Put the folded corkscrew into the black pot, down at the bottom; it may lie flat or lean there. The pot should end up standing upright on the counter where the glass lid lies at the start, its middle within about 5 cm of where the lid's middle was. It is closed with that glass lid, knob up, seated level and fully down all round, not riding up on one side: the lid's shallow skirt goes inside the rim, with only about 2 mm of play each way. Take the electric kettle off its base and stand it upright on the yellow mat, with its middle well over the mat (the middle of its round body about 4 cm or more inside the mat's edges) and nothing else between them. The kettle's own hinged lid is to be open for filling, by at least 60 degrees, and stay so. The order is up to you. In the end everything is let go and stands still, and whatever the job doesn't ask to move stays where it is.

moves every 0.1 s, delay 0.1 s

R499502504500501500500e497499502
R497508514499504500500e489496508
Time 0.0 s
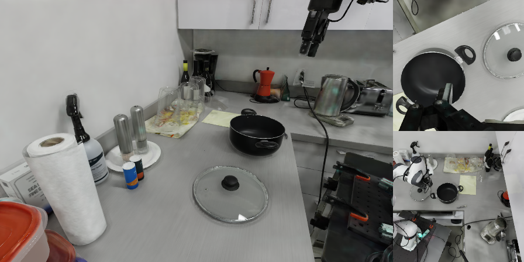C529 R579522396490599496432490428087e672447316

R494517531498509500500e477491518
R492530552497516501500e463487531
R493543573496522501500e449485545
R496557589495527500500e438486560
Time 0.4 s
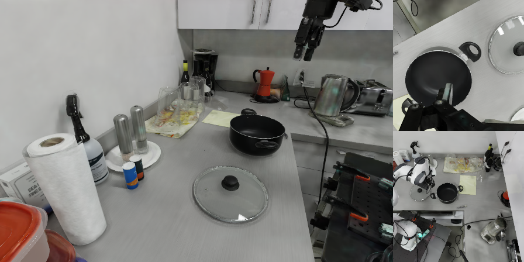C529 R579527404489599497426489434087e667446320

R504569602495530499500e431491573
R514582609496533498500e429499584
R511561581497524498500e446503566
R520568581497525497500e450511570
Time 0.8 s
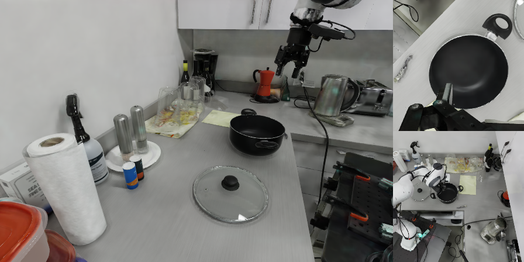C529 R583547430488599497410488458087e652443336

R531573581499527496500e454519573
R546585586500531495500e457527579
R560594584500531494500e460535583
R544570561500522495500e471529562
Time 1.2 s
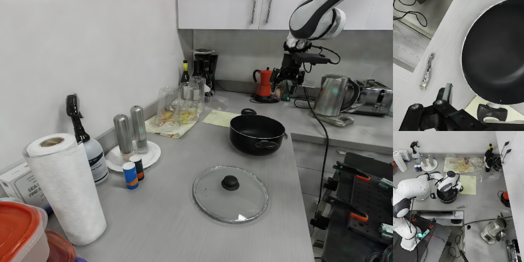C529 R595569451492600498402491484087e640447356

R544565552501519495500e476532557
R539556544502518495500e482531548
R538549538502516496500e486529542
R531537530502513497500e490524532
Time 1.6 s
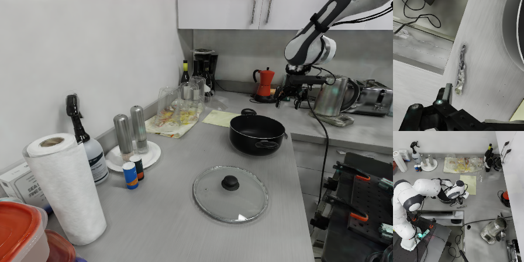C529 R611590464498600499400498503087e633455372

R518522522501508498500e493516521
R505509515501505499500
R497500511502503500500
R496497509
